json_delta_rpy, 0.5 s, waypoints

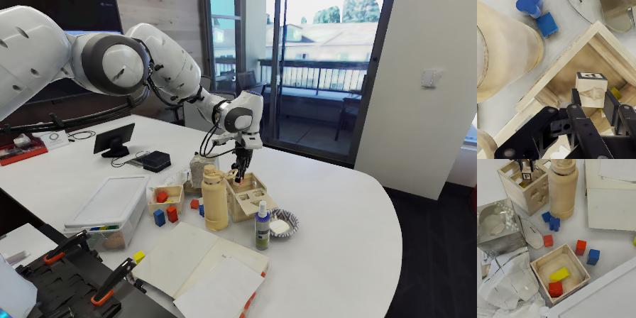R 713 -133 162, -6 15 -99, 100 5 -5, 29. Camera 16 -546 658, 77 46 -45, 50 -86 -2

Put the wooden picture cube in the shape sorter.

{"arm": {"position": {"x": 8.5, "y": -0.2, "z": -17.0}, "rotation": {"roll": -0.1, "pitch": -0.8, "yaw": 0.0}, "grip": 0.00}}
